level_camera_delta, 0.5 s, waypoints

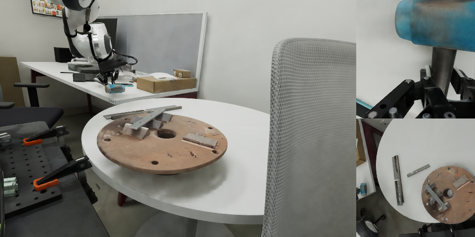R -375 251 1156, 8 95 31, -75 26 -61, 27. Camera 298, 3 34 94, 100 -9 0

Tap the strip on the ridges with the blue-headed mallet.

R580380363477512532473
